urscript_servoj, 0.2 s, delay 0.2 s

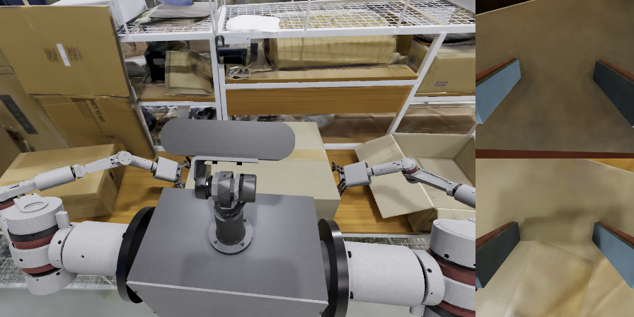R joints -35 29 11 -86 134 46 69, 575 -298 164, 19 78 -59, -93 -5 -35, 75. L joints 26 32 -8 -106 -107 34 -112, 549 233 169, 25 -76 -59, 94 5 33, 75. Torso joints 631. Base. Head 0 47. Camera -130 -41 981, 71 10 -70, 10 -99 -3
servoj([-0.6098, 0.5011, 0.1848, -1.5006, 2.3363, 0.8089, 1.1968]) # right
rq_move(9) # right
servoj([0.4530, 0.5550, -0.1459, -1.8559, -1.8756, 0.6018, -1.9513]) # left
rq_move(11) # left
set_torso([0.631])
set_base([0.000, 0.000, 0.0000])
set_head([0.0003, 0.8179])

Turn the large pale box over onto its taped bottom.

servoj([-0.6294, 0.5170, 0.2261, -1.4503, 2.4065, 0.8741, 1.1366]) # right
rq_move(21) # right
servoj([0.4879, 0.5651, -0.2132, -1.7969, -2.0178, 0.6364, -1.8095]) # left
rq_move(20) # left
set_base([0.000, 0.000, -0.0001])
set_head([0.0002, 0.8167])
